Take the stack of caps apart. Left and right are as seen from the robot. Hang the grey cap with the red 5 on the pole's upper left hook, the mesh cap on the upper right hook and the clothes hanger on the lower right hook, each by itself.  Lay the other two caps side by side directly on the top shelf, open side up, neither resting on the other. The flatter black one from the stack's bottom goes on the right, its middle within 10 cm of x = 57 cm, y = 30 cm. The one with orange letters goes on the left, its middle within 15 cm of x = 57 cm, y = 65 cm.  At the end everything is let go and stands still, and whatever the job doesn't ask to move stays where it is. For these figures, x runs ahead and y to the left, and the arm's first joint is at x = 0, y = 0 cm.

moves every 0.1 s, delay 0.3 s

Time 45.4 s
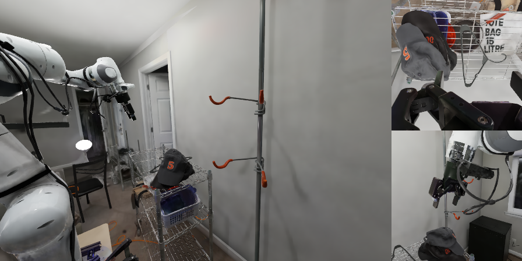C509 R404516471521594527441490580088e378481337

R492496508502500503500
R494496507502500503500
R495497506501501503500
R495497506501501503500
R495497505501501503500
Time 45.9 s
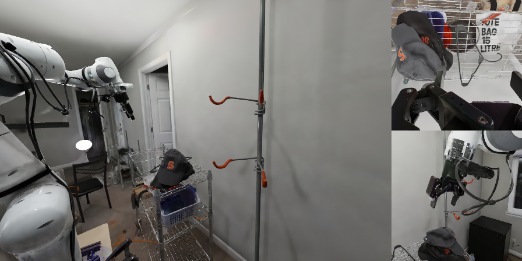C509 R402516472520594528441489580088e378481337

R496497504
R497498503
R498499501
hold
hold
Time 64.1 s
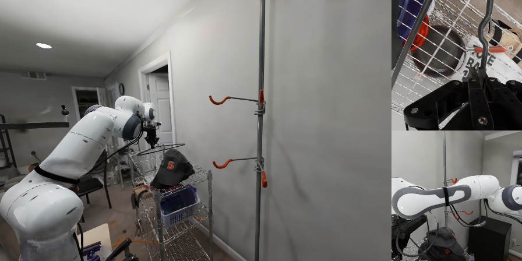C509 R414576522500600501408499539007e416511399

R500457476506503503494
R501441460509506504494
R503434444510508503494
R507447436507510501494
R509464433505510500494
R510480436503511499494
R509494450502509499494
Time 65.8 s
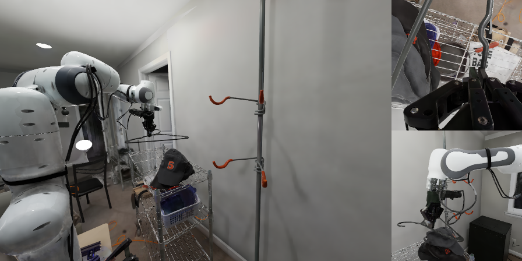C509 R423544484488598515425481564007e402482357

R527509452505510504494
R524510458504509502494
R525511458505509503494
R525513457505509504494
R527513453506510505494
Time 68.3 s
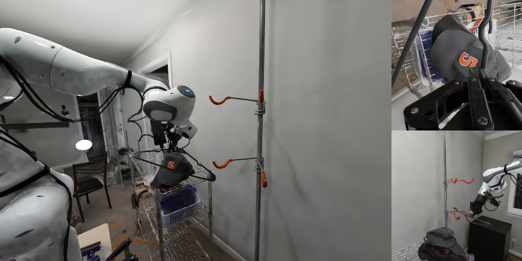C509 R468555423468574559473433569007e386480329

R520524470510505502494
R521526469510506502494
R522526469510507501494
R524527467512508501494
R519524472510507500494
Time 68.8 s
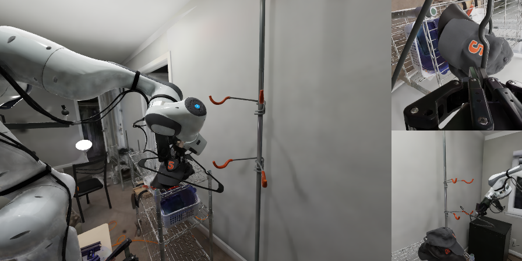C509 R477560412470564571479423561007e389480328

R520526471510507500494
R521527471510508499494
R524529468511509499494
R519526472509508500494
R520527471509508499494
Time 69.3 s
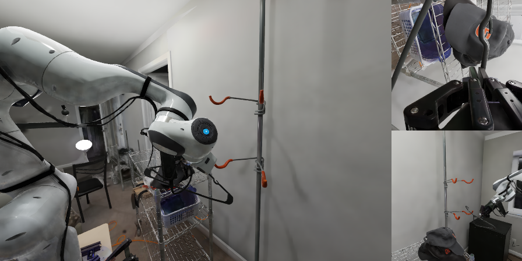C509 R487566402477554581484416552007e395480329

R521527471509509498494
R524529469510511498494
R519526474508509498494
R520527473508510498494
R523528473508511497494
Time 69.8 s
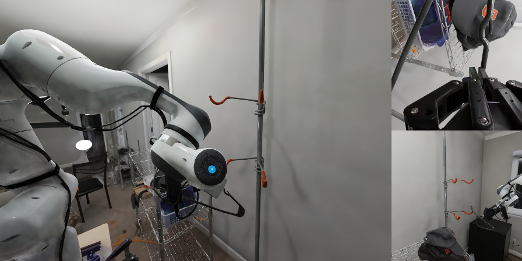C509 R497573392487544589487411543007e403480330

R526530470509512497494
R521527474507510497494
R523529474507510497494
R526529474507511496494
R530531473508513495494
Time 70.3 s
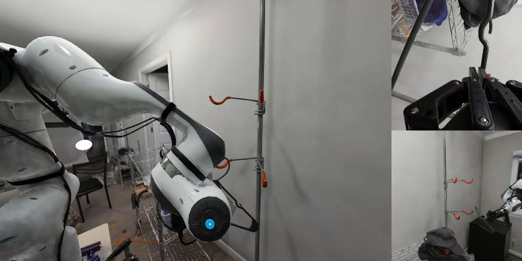C509 R506580383501535594489407535007e413481332

R524528476506511496494
R525531477506511496494
R528532478506512495494
R532533478507514494494
R524530481506511495494
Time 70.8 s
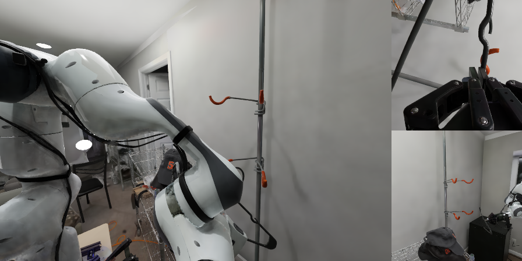C509 R517587375516526595488405528007e425484335

R526531486506510494494
R530531490506510493494
R536532493506512491494
R528529495505509494494
R527528504503506492494
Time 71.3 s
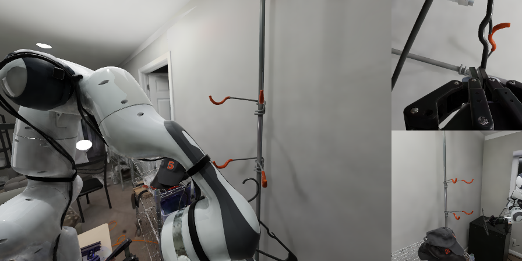C509 R529594370531516594483404522007e438490337

R529524512502504490494
R532521517502504488494
R526519515502503490494
R520518515501502491494
R515516513501501492494
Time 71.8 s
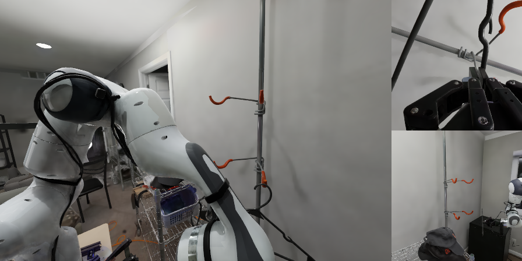C509 R540600373539508592474405519007e449497340

R512513512501501493494
R510511510501501494494
R508511508500501496494
R506511505500501497494
R504510503500502497494
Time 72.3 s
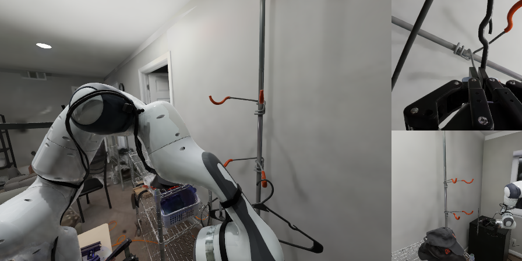C509 R549602382539502592461410518007e456504343

R503510503500502498494
R502511503500502498494
R502511503501502498494
R501511502
R499511499
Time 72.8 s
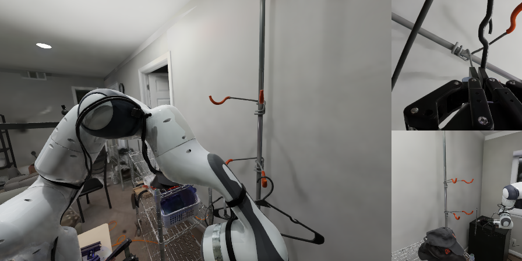C509 R552602385538500593457412517007e458506344

R497511497
R497510496
R496509495
R496509495
R496508495
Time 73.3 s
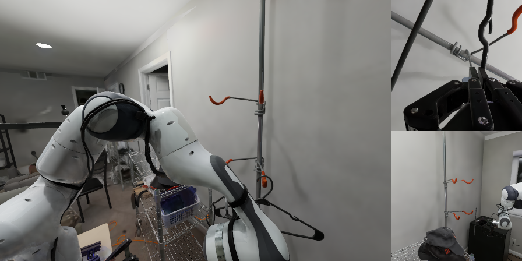C509 R553603387537499593455412517007e459508344

R496506496
R497503497
R498501499
hold
R500498501
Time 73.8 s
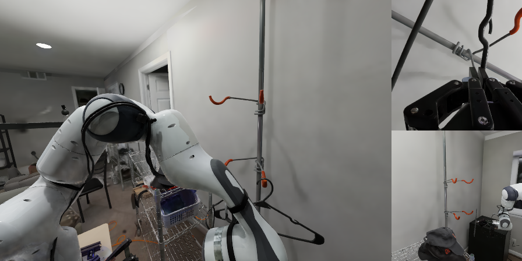C509 R552605386539498592456412517007e460508344

R500498501
R500498500
R500498500
R506499511498500500494
R512500523497500501494
R518501533497500501494
R521503540496500501494
R520510539497500502494
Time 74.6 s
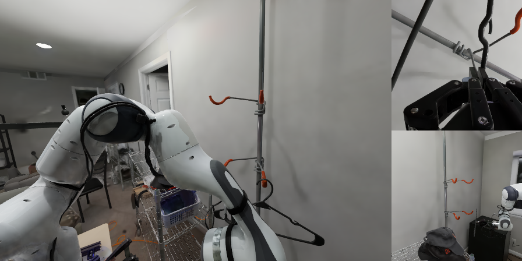C509 R553605386540498592456412517007e459508344

R519517535
R517523529
R515527524
R513527521
R512526517
